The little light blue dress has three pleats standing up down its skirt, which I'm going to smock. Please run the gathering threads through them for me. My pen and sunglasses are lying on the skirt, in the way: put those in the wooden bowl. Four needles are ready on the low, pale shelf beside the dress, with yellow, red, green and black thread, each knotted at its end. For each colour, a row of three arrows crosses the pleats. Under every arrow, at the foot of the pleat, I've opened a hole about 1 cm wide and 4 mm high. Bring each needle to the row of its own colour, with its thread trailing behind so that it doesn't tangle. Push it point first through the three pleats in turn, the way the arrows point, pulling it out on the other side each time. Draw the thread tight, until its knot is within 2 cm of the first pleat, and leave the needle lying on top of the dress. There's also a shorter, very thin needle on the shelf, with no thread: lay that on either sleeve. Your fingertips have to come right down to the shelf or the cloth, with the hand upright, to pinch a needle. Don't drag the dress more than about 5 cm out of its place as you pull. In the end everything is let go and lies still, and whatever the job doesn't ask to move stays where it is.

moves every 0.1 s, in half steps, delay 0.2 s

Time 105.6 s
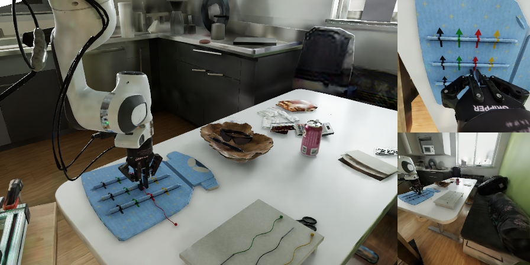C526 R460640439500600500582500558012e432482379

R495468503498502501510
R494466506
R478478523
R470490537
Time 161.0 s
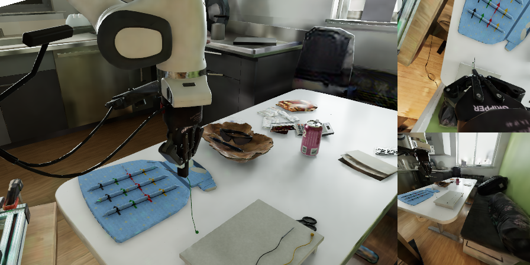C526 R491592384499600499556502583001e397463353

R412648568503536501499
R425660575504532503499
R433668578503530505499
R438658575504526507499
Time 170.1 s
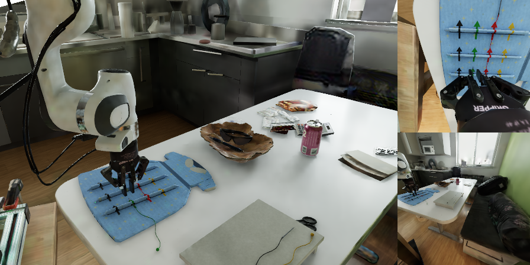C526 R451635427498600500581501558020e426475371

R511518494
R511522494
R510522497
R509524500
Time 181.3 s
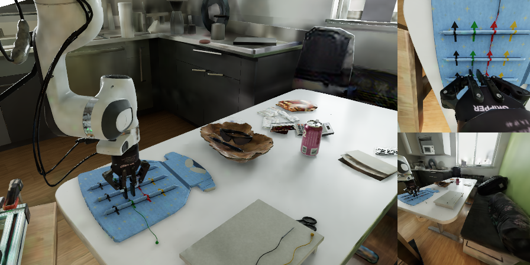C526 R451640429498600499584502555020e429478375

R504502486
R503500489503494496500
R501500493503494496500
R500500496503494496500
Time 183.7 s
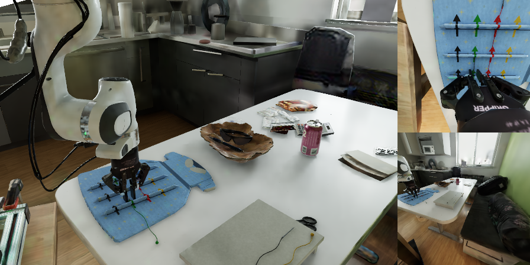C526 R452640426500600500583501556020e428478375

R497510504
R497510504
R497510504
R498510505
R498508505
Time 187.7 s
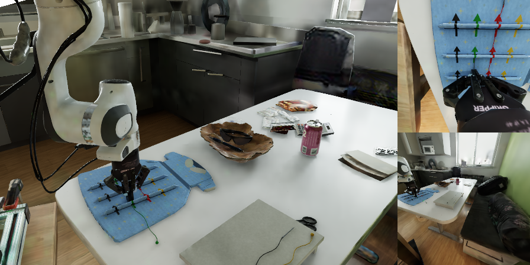C526 R452642426499600500583501556003e429479376

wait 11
R501498502
R498498505
R494498515
R487498523
R491498521
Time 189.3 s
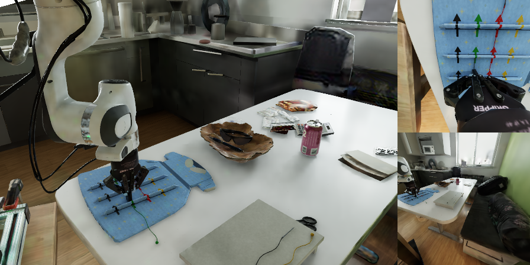C526 R452642426499600500583501556001e429479377

R492498523
R495498523
R496498525
R494498526
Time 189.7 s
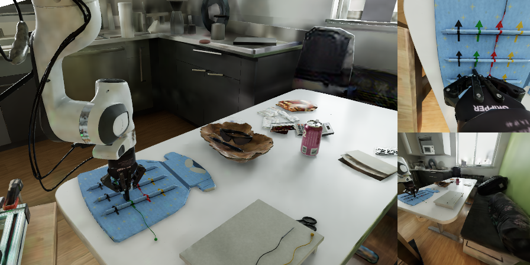C526 R449642428499600500583501556001e428479378

R494500526
R494500526
R495500523
R499502519
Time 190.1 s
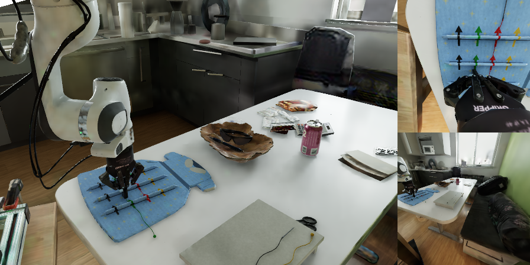C526 R448641431500600501583500556001e427479378

R504502516
R508502514
R508502511
R508502511
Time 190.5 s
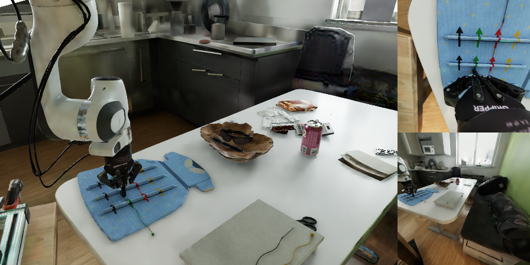C526 R446641432500600501583500556001e427479379

R508502511
R505504509
R501504506
R499506503
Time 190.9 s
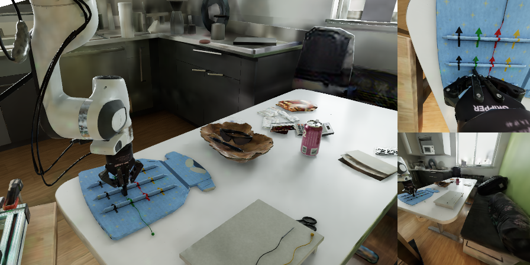C526 R447641433500600500583500556001e427479379

R500504500
hold
hold
hold
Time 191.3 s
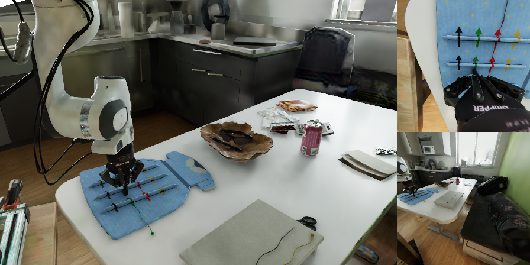C526 R447641434500600500583500555001e427480380

hold
hold
hold
hold
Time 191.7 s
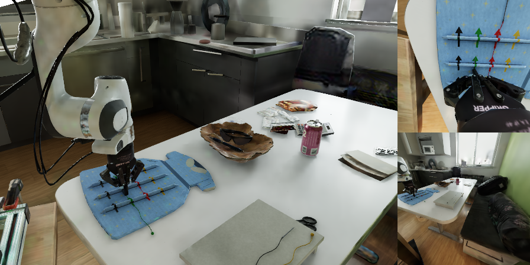C526 R448641434500600500583500556001e427480380

hold
hold
hold
hold
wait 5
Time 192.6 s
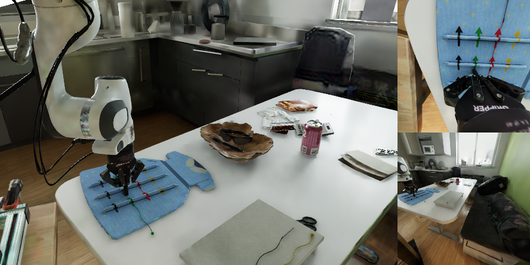C526 R448642434499600500583501556001e427480380

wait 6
R501498502500502500514
R501496502500504500500
R502492499500504500507
R504488495
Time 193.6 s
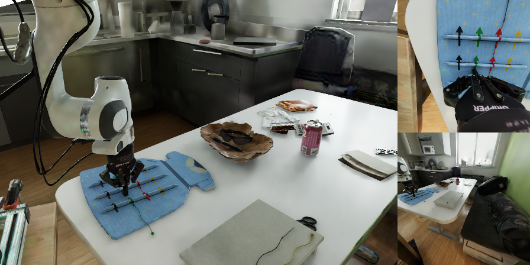C526 R447642433499600500583501556008e427480380

R505474493499502498505
R506460490499502498510
R504450495499500498508
R504442503
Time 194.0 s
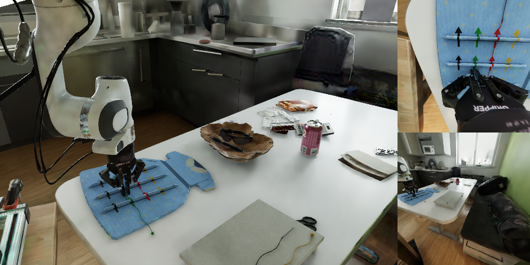C526 R448641434498600500584501554017e427479379

R487454526
R471468543
R462482552
R470490546
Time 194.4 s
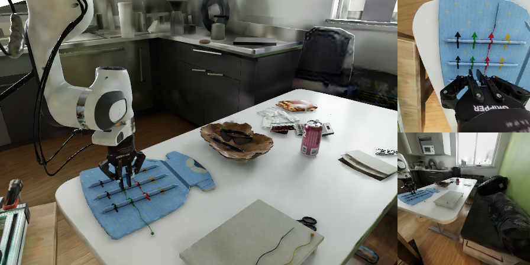C526 R447635436498600501584501555020e425476376

R479498541496504497500
R485506535496506497500
R492518527497506499500
R499526519
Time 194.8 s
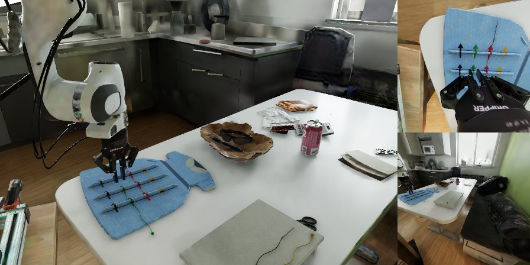C526 R442634441499600501583501556020e422476377

R505528513
R509528509
R512526509
R512526509
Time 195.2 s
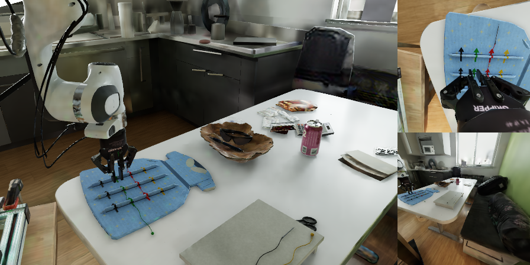C526 R440636443498600500583502555020e423477379

R512526509
R513526507
R512520509
R510516510
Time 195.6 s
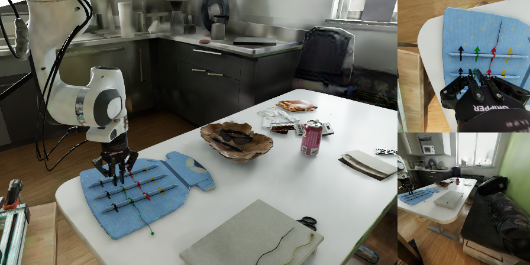C526 R441638442497600499584503555020e424479381

R509510513
R508508514502502495500
R508508514502502495500
R508506514
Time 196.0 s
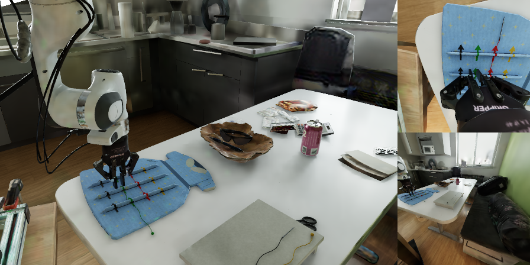C526 R441640441497600498584503555020e425480382

R505506513
R505506509
R503504505
hold
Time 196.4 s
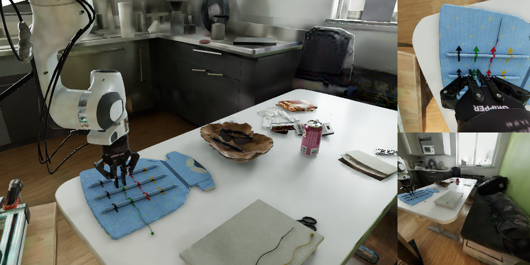C526 R442640443499600499584501554020e425480383

hold
hold
hold
hold
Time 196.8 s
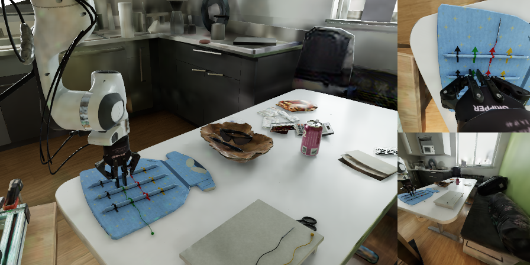C526 R442641443499600499584501554020e425481383

R499504498
R499508498500502500500
R499508498
R499508498
R500506500
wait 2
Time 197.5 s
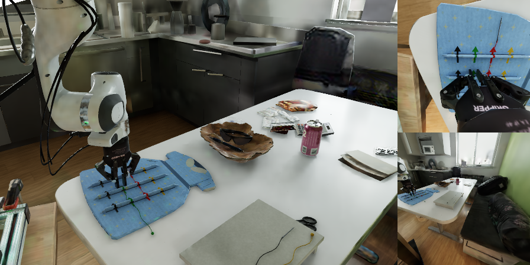C526 R442641443499600499585501553020e425481384

hold
hold
R498504501
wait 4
R500500500
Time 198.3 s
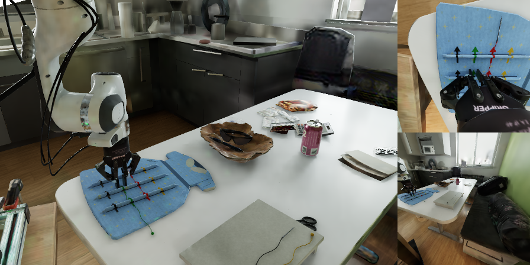C526 R442642443500600499585501553020e425481384

R500498500
R500498500500500500493
R499498498500500500493
R499498498500500500493
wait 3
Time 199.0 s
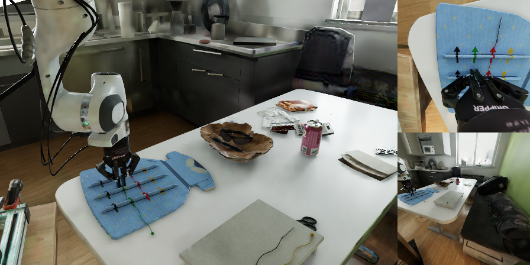C526 R442642443500600499585501553013e425481384

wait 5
R499498498500500500494
R499498498500500500494
hold
hold
hold
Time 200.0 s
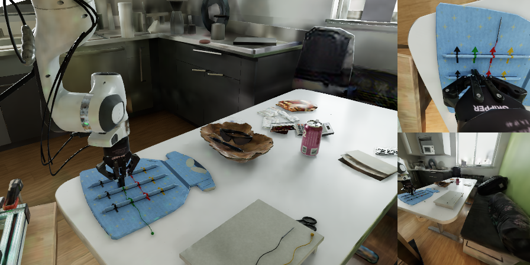C526 R442642443500600499585501553007e425481384

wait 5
R499498498500500500493
R499498498500500500493
R499498498500500500495
hold
hold
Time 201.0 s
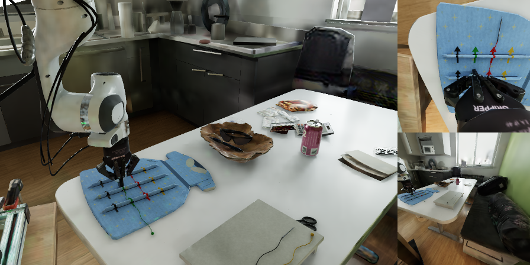C526 R442642443500600499585501553001e425481384

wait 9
R497502504
R497502506
R492502514
R486502524
R487502523
R488502527
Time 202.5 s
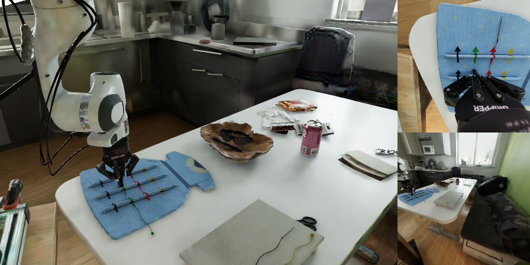C526 R442641443500600499585501553001e425481384

R488504527
R488504529
R488506529
R488506529
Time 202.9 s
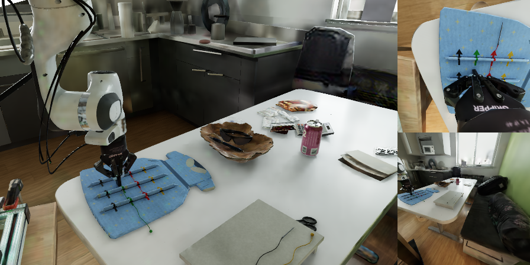C526 R440641445500600500584500554001e424481385

R490508528
R491508525
R494510519
R497512515
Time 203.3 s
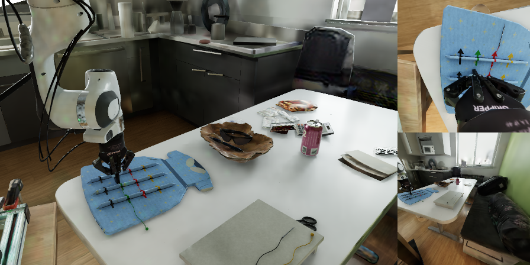C526 R438640448500600501584499554001e423481386

R500512512
R499514510
R499514510
R500514512
R500512512
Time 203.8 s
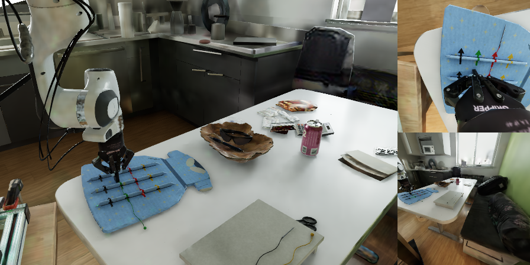C526 R438640449500600501584499554001e423481386

R500508509
R500506504
hold
hold
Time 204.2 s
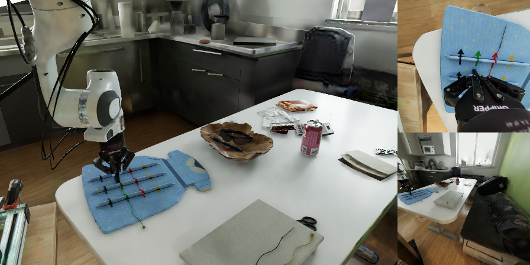C526 R438642450500600499585500553001e423483387

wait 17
R500496496
R500494496
R505492488
R509492479500498500500
R517492468
R525492459500494500500
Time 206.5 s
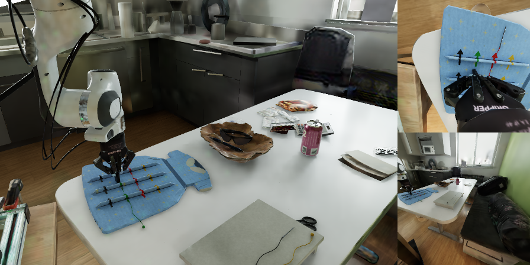C526 R438642450500600499585501553001e423483387

R532492455503494501500
R535492451502492499500
R535492451502492499500
R536492453500492500500
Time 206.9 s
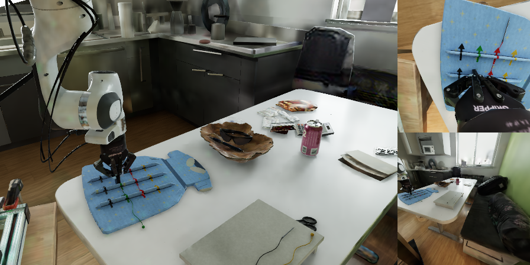C526 R439642446499600499584501554001e424482386

R534492459499494498500
R500500500500500500500
hold
hold
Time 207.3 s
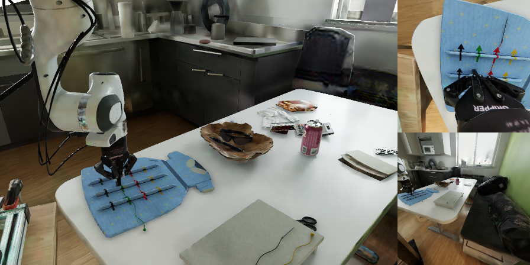C526 R440642444499600499584501554001e425481385

hold
R499496503
R499490503
R502488499
R504488495
R509486488
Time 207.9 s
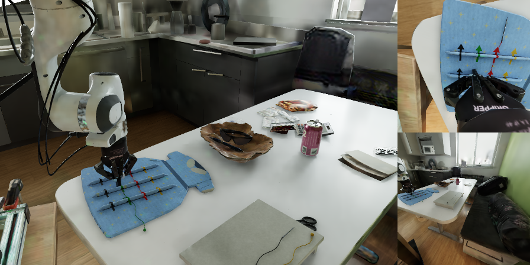C526 R440642443499600500584501554001e425481385

R515486481
R520486473
R526486468
R529486466
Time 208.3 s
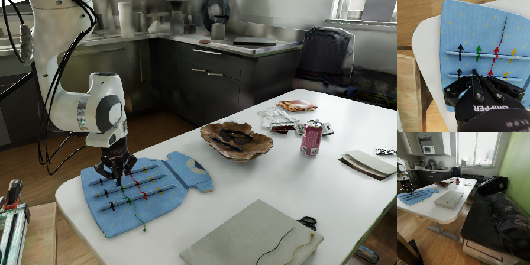C526 R440642443498600499585502553001e425481384

R532488467
R529488473
R528488476
R531488477
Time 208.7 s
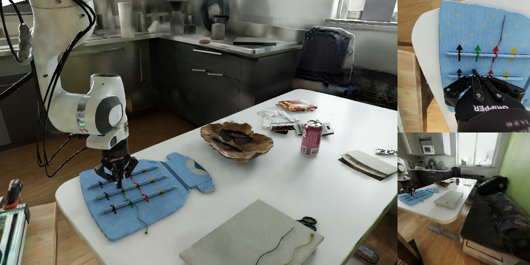C526 R442642440498600499585502553001e425481383

R530488479
R527492483
R526494486
R524496489
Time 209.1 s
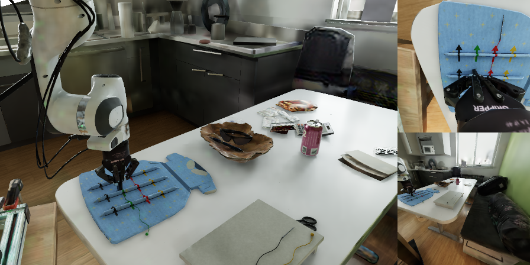C526 R442642438498600499585502553001e425480382

R522498490
R522500490
R522502490
R522502490
R522502490
R522502490
R522502490
R522502490
R522502490
R522502490
R522502490
R514502497501500497500
R506500503
R506500503
R504500511
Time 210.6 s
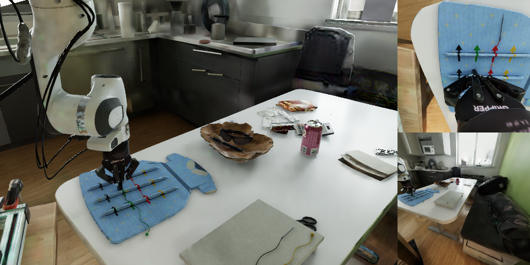C526 R443642438498600499585502553001e425480382

R502502517
R502502520
R498502526
R496502530
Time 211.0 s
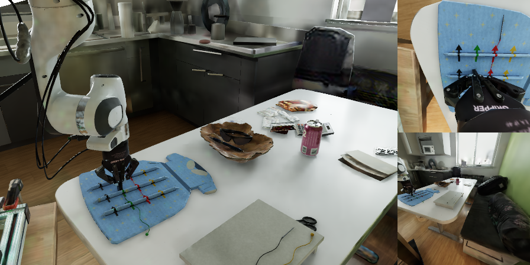C526 R443642438499600499585502553001e425480383

R495502532
R499502528
R503502523
R508502519
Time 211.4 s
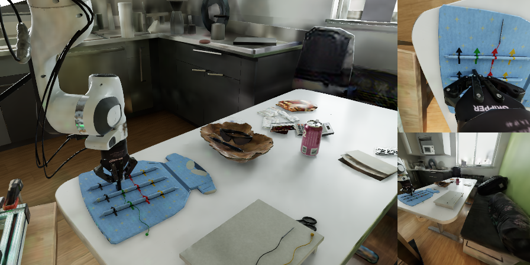C526 R441642440499600499584501554001e424480384

R509502516
R509502516
R508502511
R507502508
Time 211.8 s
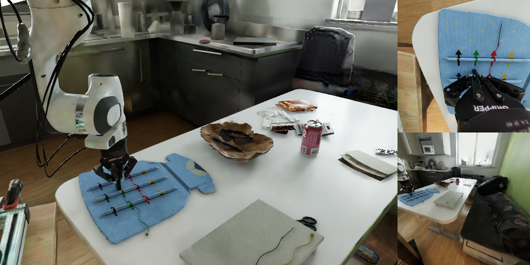C526 R441642441499600500585501553001e424481384

R507502508
R506502506
R505502504
R504502503
